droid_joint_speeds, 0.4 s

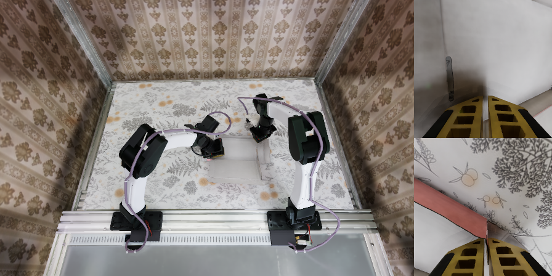R joints 14 117 81 -56 -2 -17, 357 -214 22, -4 2 -100, 51 -86 -4, 1. L joints -41 116 70 -21 21 -48, 290 -31 14, 3 -51 -86, 4 -86 51, 0. Camera -169 0 946, 50 3 -86, 0 -100 -3

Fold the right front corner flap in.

[0.03, 0.01, 0.01, -0.02, -0.01, 0.72, 1.00, 0.00, 0.00, -0.01, 0.00, 0.00, 0.00, 1.00]
